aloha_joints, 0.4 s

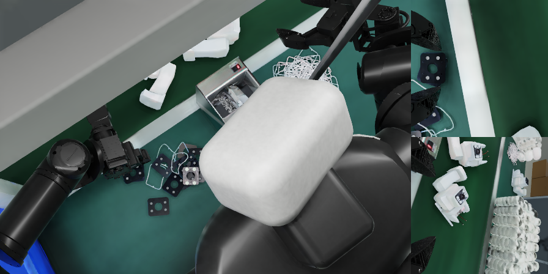R joints 19 -8 -27 -153 17 71 60, 375 -327 229, 77 24 -59, 29 -96 -1, 92. L joints -66 50 -97 -103 134 36 59, 333 166 19, 3 -3 -100, -20 -98 2, 60. Camera 73 110 1128, 19 -13 -97, -57 -82 0
[-1.144, 0.871, -1.684, -1.798, 2.333, 0.623, 1.034, 0.65, 0.335, -0.139, -0.470, -2.673, 0.296, 1.240, 1.047, 1.00]

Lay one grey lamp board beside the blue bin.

[-1.197, 0.916, -1.658, -1.880, 2.421, 0.638, 1.111, 0.65, 0.335, -0.139, -0.470, -2.673, 0.296, 1.240, 1.047, 1.00]
